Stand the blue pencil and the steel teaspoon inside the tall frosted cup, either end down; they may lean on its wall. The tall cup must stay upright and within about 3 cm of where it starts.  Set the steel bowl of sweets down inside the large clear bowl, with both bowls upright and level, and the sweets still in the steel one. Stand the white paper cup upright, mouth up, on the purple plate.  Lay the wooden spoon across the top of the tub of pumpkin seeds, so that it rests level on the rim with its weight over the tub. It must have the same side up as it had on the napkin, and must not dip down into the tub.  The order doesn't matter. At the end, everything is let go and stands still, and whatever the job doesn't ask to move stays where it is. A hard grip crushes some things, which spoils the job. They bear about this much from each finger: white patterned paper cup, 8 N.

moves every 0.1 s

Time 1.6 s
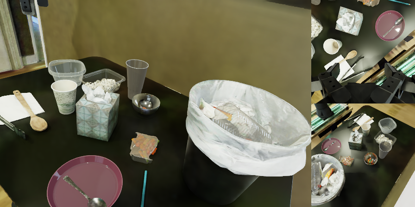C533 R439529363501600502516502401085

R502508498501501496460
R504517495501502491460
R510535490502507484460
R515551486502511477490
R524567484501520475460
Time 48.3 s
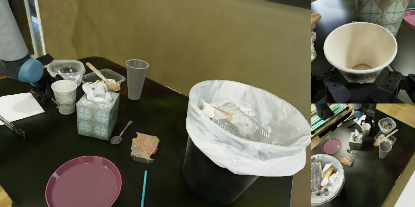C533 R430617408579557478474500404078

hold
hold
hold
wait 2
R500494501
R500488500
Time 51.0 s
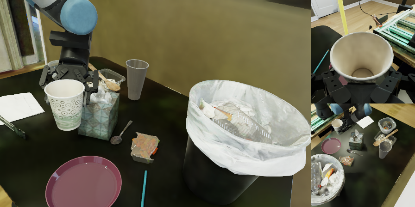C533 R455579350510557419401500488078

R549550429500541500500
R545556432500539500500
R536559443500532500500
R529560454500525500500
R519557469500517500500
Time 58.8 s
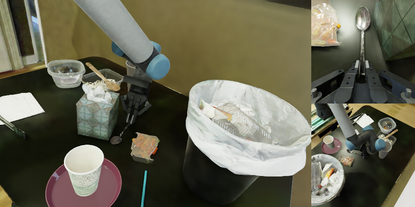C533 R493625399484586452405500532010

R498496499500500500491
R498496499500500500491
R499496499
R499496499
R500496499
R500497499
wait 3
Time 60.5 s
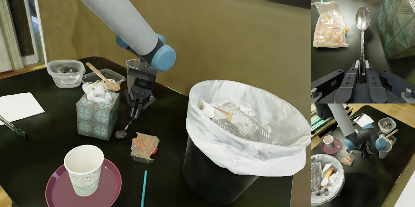C533 R497618399485587453405500531010

R512438531525494493491
R504436538531492491491
R498435543535491490491
R495434545537491490491
R493433545537490491491
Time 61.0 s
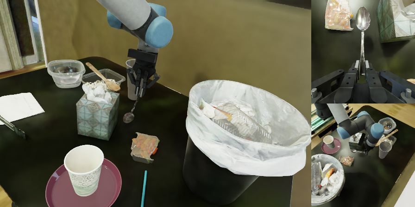C533 R499599410494598479403500524010

R493433545537490492491
R493432544536490493491
R494431543534490494491
R495430541533489495491
R496429540531489496491
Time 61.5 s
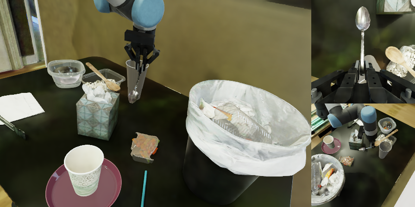C533 R497577424502598520401499513010

R496428539531489497491
R496428539530489498491
R496427539530489499491
R496427538530489499491
R496433539530489500491
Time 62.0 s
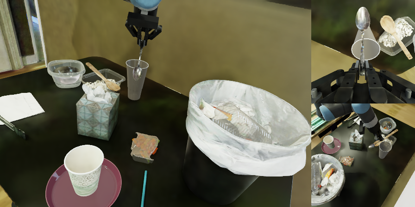C533 R495558435500588547400499502010

R496438541530490500491
R495456543529492500491
R494472546529494501491
R494489541524496501491
R494503535520497501491
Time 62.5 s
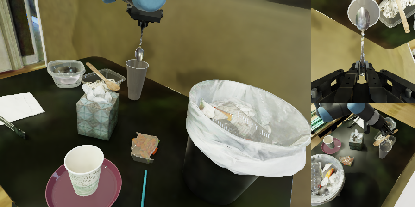C533 R493543449494569572400500493010

R495507524513498501491
R496508516508499501491
R497506509504499501491
R498505505
R499504503
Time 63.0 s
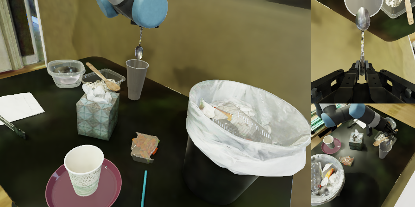C533 R493544454493562578400500492010

R499504502
R499504502
R499503501
hold
hold
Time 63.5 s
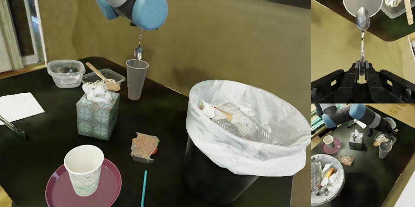C533 R492546454493562578400499491010

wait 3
R500509499499500500491
R500518499497500499491
R499539499495501499491
R499556499492501499491
R499575497493501499491
R499588496493500499491
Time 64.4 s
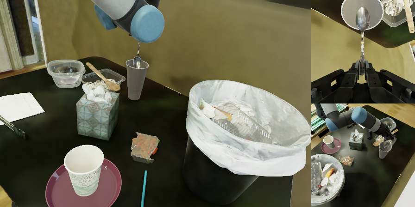C533 R492558454493566575400499492010

R499588495495500499491
R499584495497500499491
R499569496
R500555497
R500541498
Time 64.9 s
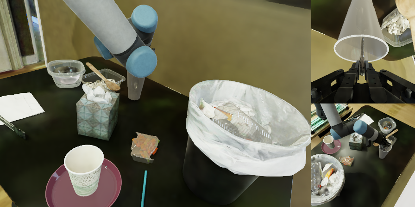C533 R492581453494568573400500492010

R501532498
R501521498
R501514499
R501508499
R501504499
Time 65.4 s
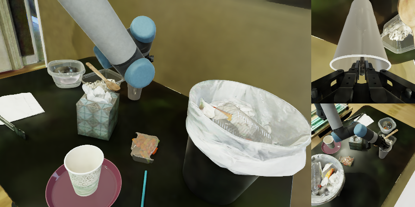C533 R491587453494568573400500492010

R501502499500500500514
R501501499500500500511
R501501499500500500511
R502500499500500500511
R501500499500500500509
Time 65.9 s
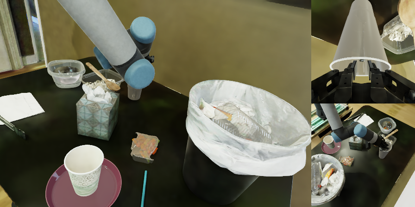C533 R491587453494568573400500492021

hold
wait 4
R500490497
R501481494
R502466486
R503453478498500500500
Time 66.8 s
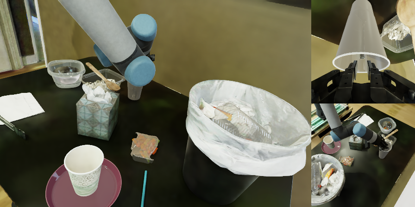C533 R492584451494568573400499492020

R505458463493500499516
R506467450488500499516
R509486432481500498516
R511502417475500497516
R512515406470500497509
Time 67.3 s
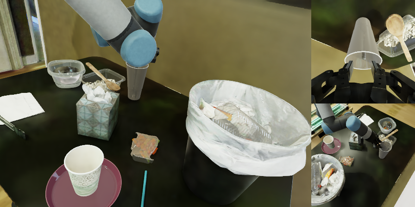C533 R494577435494578562400499492036

R512524399466501497500
R510531396463502497500
R509536394461502497500
R508539394460503497500
R508541395459503497500
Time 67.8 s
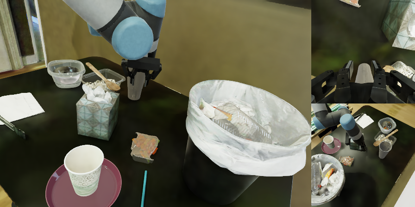C533 R497587404498596528400499494036

R507541395459504498500
R507542396458504498500
R508542396459504499500
R509542396459504499500
R514539396463504499500
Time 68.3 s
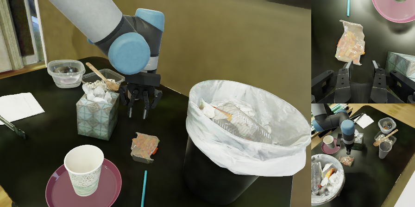C533 R500600373500599486400499499036

R519536396467505500500
R525529403475505500500
R529523410481505500500
R528516427488504500500
R526511441493504500500
